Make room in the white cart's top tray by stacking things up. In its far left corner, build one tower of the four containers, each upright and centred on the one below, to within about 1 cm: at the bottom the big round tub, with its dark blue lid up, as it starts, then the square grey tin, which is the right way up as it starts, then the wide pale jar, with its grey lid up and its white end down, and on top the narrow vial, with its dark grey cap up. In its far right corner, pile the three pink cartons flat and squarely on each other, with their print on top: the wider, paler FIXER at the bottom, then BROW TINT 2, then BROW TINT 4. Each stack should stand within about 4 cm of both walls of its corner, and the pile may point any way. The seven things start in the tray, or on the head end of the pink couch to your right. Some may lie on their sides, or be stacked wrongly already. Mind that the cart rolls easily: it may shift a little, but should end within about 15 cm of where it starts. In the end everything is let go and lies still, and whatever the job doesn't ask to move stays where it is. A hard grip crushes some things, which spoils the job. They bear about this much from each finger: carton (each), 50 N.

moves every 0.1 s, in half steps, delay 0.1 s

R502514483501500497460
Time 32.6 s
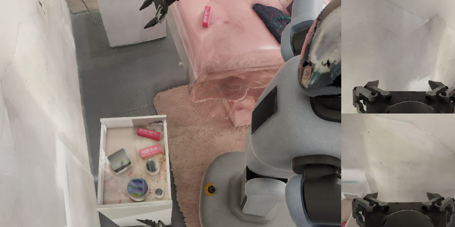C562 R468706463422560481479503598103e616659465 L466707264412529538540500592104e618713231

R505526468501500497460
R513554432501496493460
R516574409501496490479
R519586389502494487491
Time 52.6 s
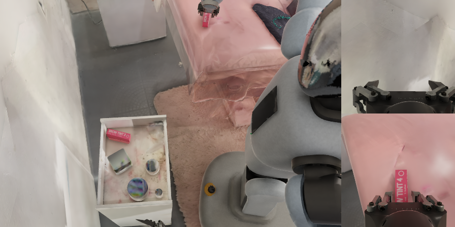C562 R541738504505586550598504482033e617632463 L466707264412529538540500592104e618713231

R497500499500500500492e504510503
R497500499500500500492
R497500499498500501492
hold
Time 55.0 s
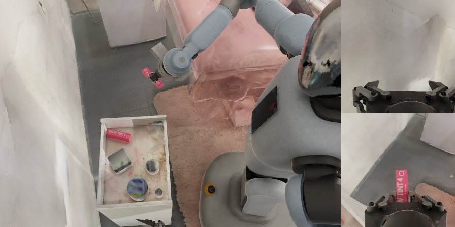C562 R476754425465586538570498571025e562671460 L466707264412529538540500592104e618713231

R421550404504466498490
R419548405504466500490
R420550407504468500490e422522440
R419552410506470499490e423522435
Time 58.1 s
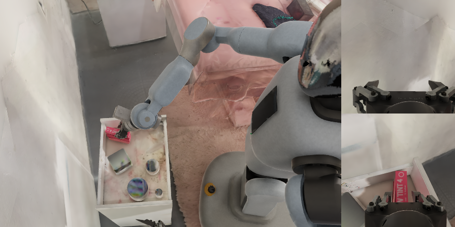C562 R438789379452586517525494597041e530690428 L466707264412529538540500592104e618713231

R503504501
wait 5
R511480496
R520462491
R530422479499486503500
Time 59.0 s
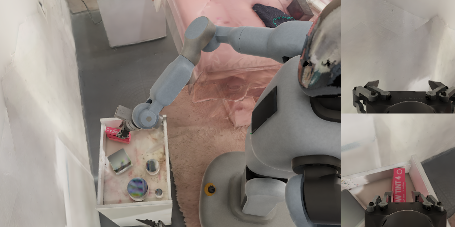C562 R441789379453586518525494597041e531689430 L466707264412529538540500592104e618713231

R535388472497472506500
R547420427496454509540e536480553
R559468379494440510540e530508527
R580508358492432507540
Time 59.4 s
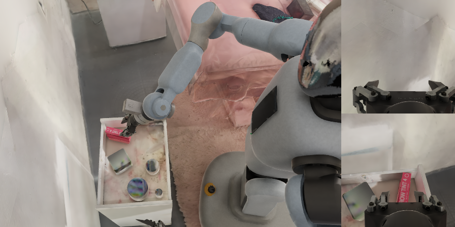C562 R447773370445584504501496600062e536684439 L466707264412529538540500592104e618713231

R575514370493430508531
R572518377493432508519
R570518378492434507509e498506496
R559518391494446506500e491510484
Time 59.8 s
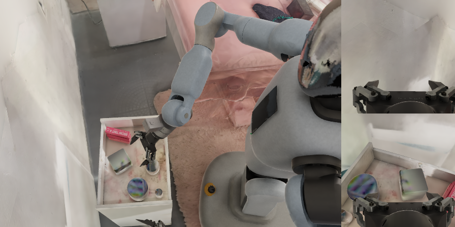C562 R463776342446579471452499588102e538685440 L466707264412529538540500592104e618713231

R550522400493458504500
R528524430496472500500
R506524460498484501500
R494512485501494502500
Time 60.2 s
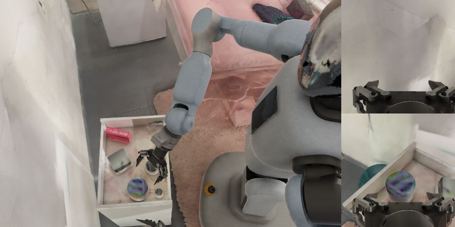C562 R471780323455577454430502571103e535687436 L466707264412529538540500592104e618713231

R496504497
hold
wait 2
R488518491
R478534480
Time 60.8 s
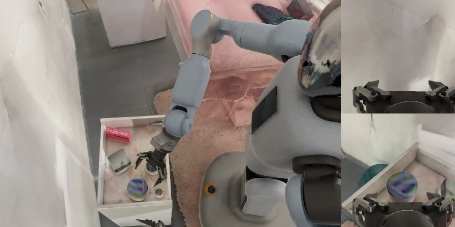C562 R471782322456577453429501570103e533688434 L466707264412529538540500592104e618713231

R471552472
R467562473
R472552479
R480538488
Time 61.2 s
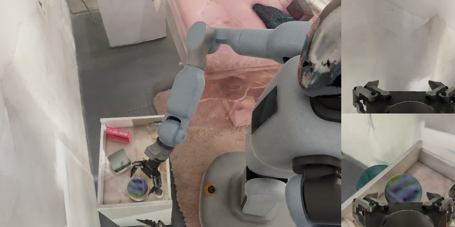C562 R465791316456576453428502570103e530692426 L466707264412529538540500592104e618713231

R489520497500500500469
R497510499500500500469
R501504502500500500478
R501502502500500500491
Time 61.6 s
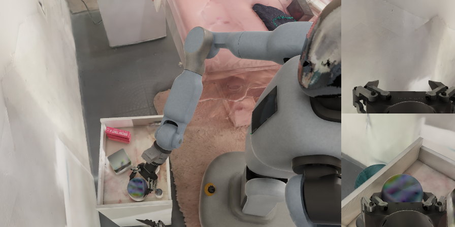C562 R463794315456576453429502570083e529694423 L466707264412529538540500592104e618713231

R500502500500500500491
R502502499500500500491
R498486501
R496468502
R459458500
R415450494
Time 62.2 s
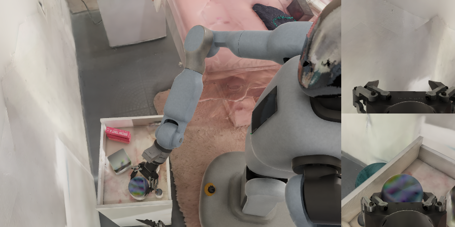C562 R463793315457578454428502570083e528693423 L466707264412529538540500592104e618713231

R392466498
R393486504
R426506506
R451512506
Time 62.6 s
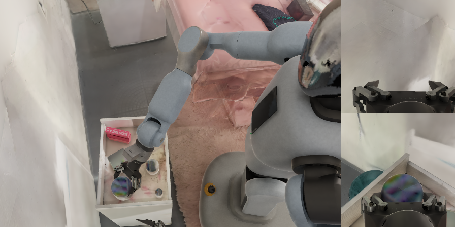C562 R446789315457577453428502569083e523690418 L466707264412529538540500592104e618713231

R478506501
R492500498
R498496496
R497494495
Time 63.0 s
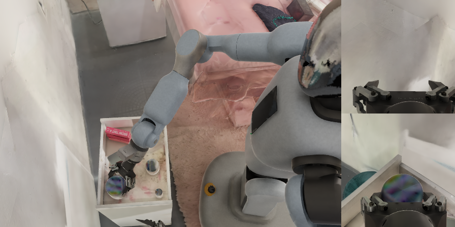C562 R442791316456577454429501570083e522690415 L466707264412529538540500592104e618713231

R497494495
R497494495
R498496496
R499496498
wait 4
R497508499501500502490
R497518499502500504490
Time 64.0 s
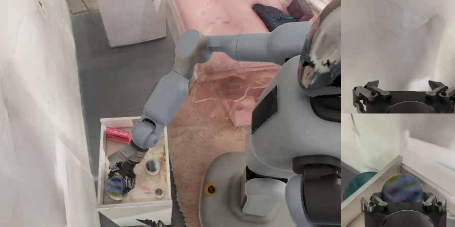C562 R442790315456577453429502570083e522690415 L466707264412529538540500592104e618713231

R499524503
R506526506
R503518505500500500517
R504510503500500500517
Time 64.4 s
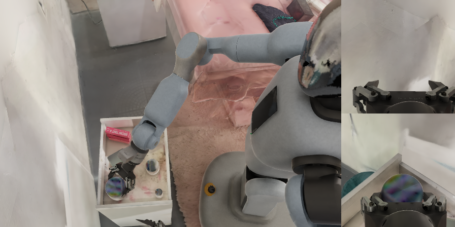C562 R441793315454576453429500570084e522691413 L466707264412529538540500592104e618713231

R505508502502500499513
R505508502
R505508502e507510501
R506508503e505510502
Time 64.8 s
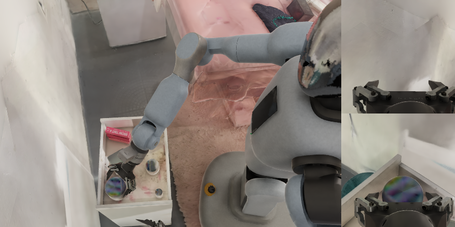C562 R440793315454576453428499570098e522692413 L466707264412529538540500592104e618713231

R505506502
R502504504
hold
hold
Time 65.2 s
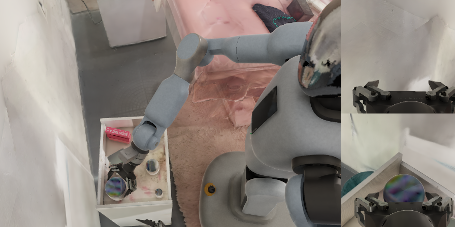C562 R441794315454576454428500570098e523692414 L466707264412529538540500592104e618713231

R508486511
R518472520
R528450544498504501500
R537434564497508499500
R537452594497516499500
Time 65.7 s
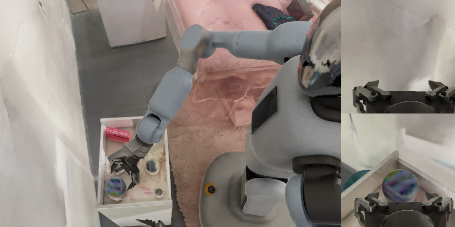C562 R446788323453576456431499572098e527690423 L466707264412529538540500592104e618713231

R528466606498524501500
R523488601499524498500
R520496587497520499500e557504553
R505504552497514499500e536512528
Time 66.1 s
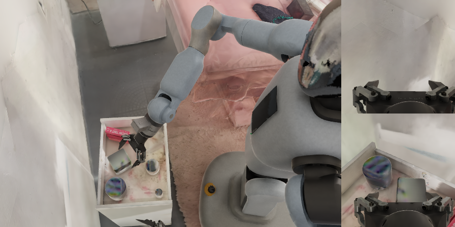C562 R450783346447577464443500582098e537686438 L466707264412529538540500592104e618713231

R496516525499508498500
R493508504
R495502503
hold
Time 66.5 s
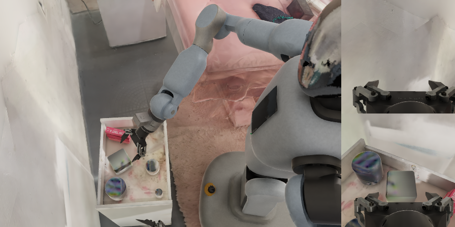C562 R450785351446577466448500585098e540688441 L466707264412529538540500592104e618713231

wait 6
R488516491
R478532485
R467548481
R462556484
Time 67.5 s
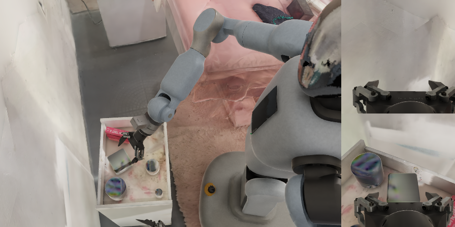C562 R447788348445576465447501585098e538690437 L466707264412529538540500592104e618713231

R472548490
R480536497
R489520501501500502467
R496508502501500502467e505510497
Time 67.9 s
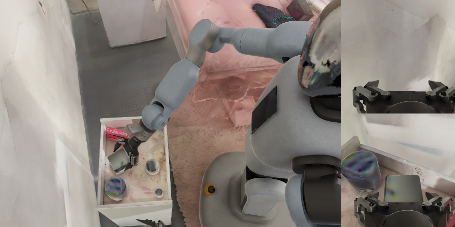C562 R441796345445576465448501585094e535694430 L466707264412529538540500592104e618713231

R502506504502500499477
R502504504502500499492
R502504504502500499492
R502504504500500500492
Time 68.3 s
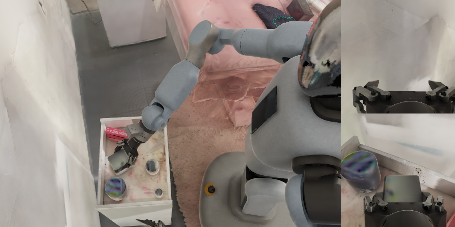C562 R441796345445576465448501585075e535695430 L466707264412529538540500592104e618713231

R502502504
R502502504
R502502504
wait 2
R503484501
R502468499
R497430495
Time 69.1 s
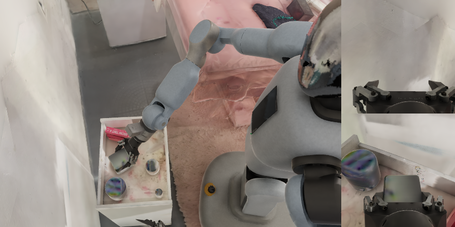C562 R442796346446577466448501585075e535694431 L466707264412529538540500592104e618713231

R489392488
R483368461
R489364438497500504490
R491404396
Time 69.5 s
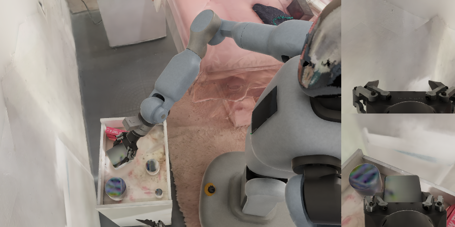C562 R442779345446578468449500586075e535689434 L466707264412529538540500592104e618713231

R489446367
R496486377
R492500402498502501490
R488512445
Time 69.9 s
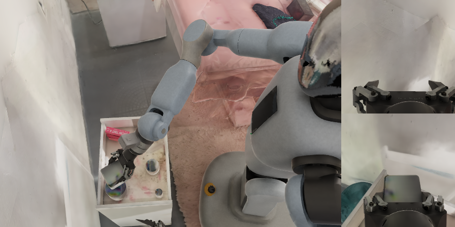C562 R441770322445577467448500586075e527690423 L466707264412529538540500592104e618713231

R493514463e476490468
R492506489e482482487
R489494497
R490486494
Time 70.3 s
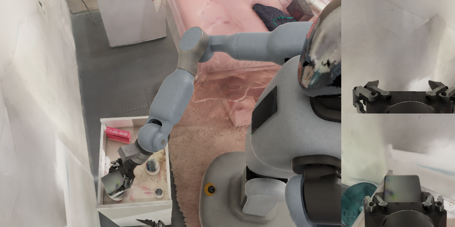C562 R441774316446577467449501586075e524691417 L466707264412529538540500592104e618713231

R493488495
R493488492
R493488492
R495492496
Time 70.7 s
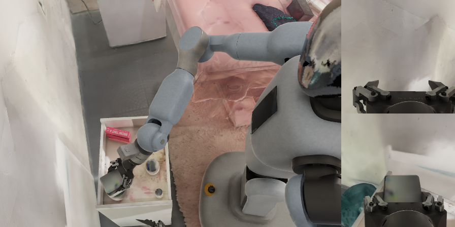C562 R441774316445577467449501586075e524691417 L466707264412529538540500592104e618713231

R496494497
R497496499
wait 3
R497508499
R496518500
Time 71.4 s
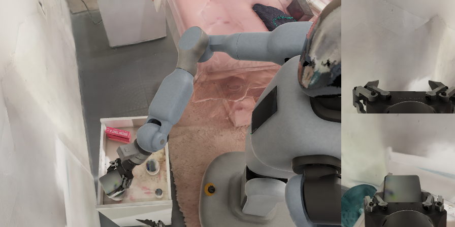C562 R440773316445576467449501586075e523690417 L466707264412529538540500592104e618713231

R496524502
R502526504
R505518502500500500518e492488498
R505512502500500500518e490484499
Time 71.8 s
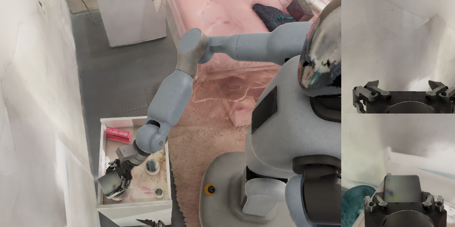C562 R439775316444576467450501586076e523691416 L466707264412529538540500592104e618713231

R504506503502498499514
R504506500
R505508502
R505508502
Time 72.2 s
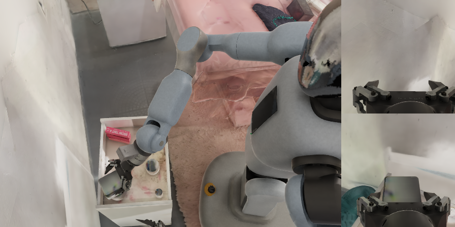C562 R439776315444576466449501586092e522689416 L466707264412529538540500592104e618713231

R504506503
R501504502
hold
hold
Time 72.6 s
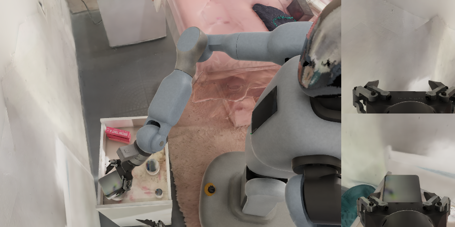C562 R439776316444576466449501586092e522689416 L466707264412529538540500592104e618713231

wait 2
R512486505
R523470513
R539438522
R549412528502500499500
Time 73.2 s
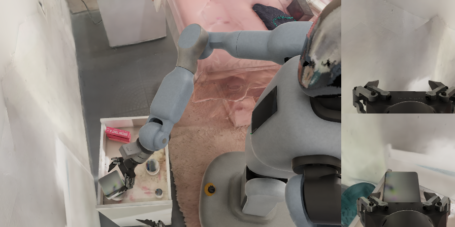C562 R443773318445577467449500586092e523687420 L466707264412529538540500592104e618713231

R567434532503498496489
R579466537502498495489
R594520551506498490492e531482553
R600552555506498490500e535490547
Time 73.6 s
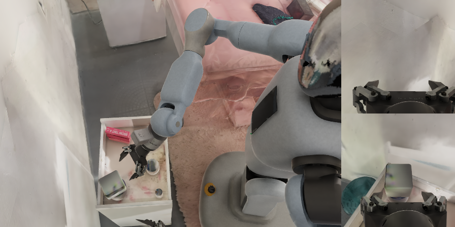C562 R456764327448580470450500586082e529683431 L466707264412529538540500592104e618713231

R602566558506498490500
R599566560506500490500
R589564550504500491500
R574558539503500494500
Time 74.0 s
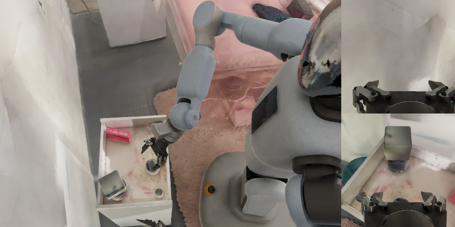C562 R476777339453584473449499586081e536683440 L466707264412529538540500592104e618713231

R545546523502500495500
R521536509
R500518504
R501508502
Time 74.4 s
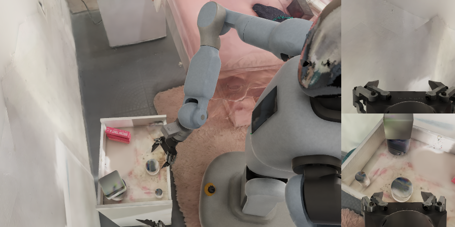C562 R483786344456586474449500586081e540685443 L466707264412529538540500592104e618713231

hold
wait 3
R491516496
R484534491502500499500
R475552488
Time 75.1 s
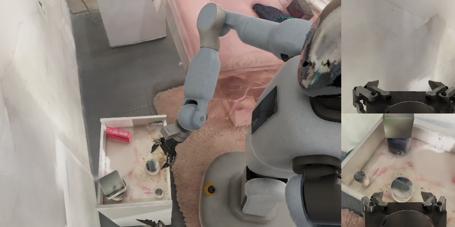C562 R482788343456586474449500586081e540686441 L466707264412529538540500592104e618713231

R471560489
R477550495
R484538500
R492518498500500500466
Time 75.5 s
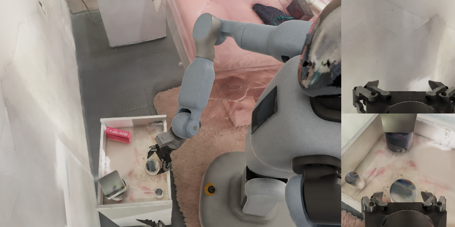C562 R478798340456586474449500586081e537691435 L466707264412529538540500592104e618713231

R498508501500500500466
R498502501500500500476
R501502502500500500491
R501502502500500500491
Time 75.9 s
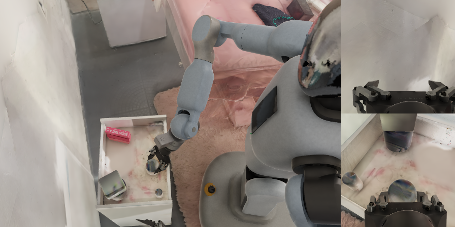C562 R477799340456586474449500586057e536691435 L466707264412529538540500592104e618713231

R501502502500500500491
R501486502
R501470502
R496434497
R492406493
R475382479
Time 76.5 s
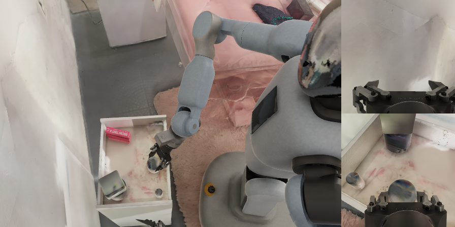C562 R478792341457587475449500586057e536688436 L466707264412529538540500592104e618713231

R466374471
R438376457
R424390448
R407410442
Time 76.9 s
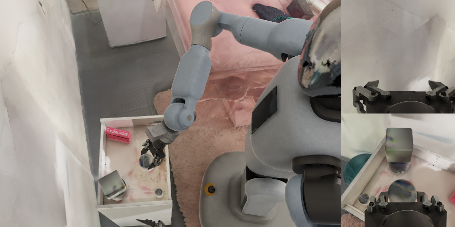C562 R471770335458587475449500586057e531679435 L466707264412529538540500592104e618713231

R397426440e431442433
R394440439e432440425
R390446444
R408476457
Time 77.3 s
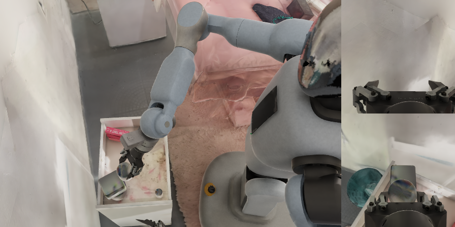C562 R452757321457587474448500586057e519671423 L466707264412529538540500592104e618713231

R423494462
R456516485e477472458
R481526499e485468476
R493516508
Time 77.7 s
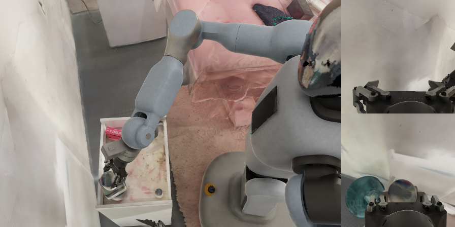C562 R441758315457586474449501586057e513668412 L466707264412529538540500592104e618713231

R495500503
R496492497
R496494497
R496494497
R496494497
R497494499
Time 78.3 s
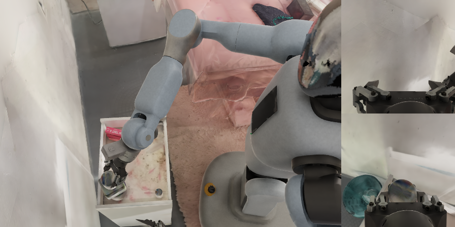C562 R440759316457586475449500586057e512666411 L466707264412529538540500592104e618713231

R499496498
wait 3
R498508501499500498490
R498518501
R497522504
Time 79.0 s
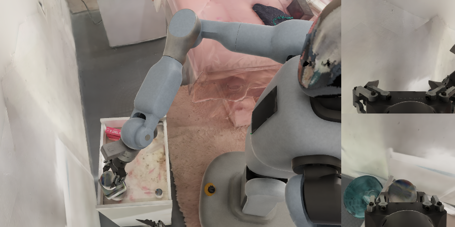C562 R440759315457586474449501586057e512665411 L466707264412529538540500592104e618713231

R502524504e492484486
R502516504502500499517e491474487
R497506506504500500517
R496502505502500499513
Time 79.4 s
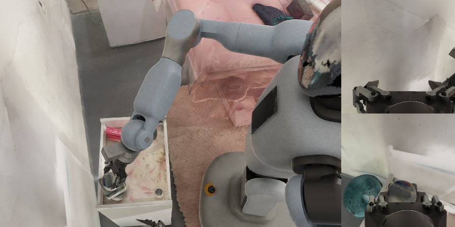C562 R440762315457587474449501586065e511664409 L466707264412529538540500592104e618713231

R500506504
R501506506
R501506506
R502504504
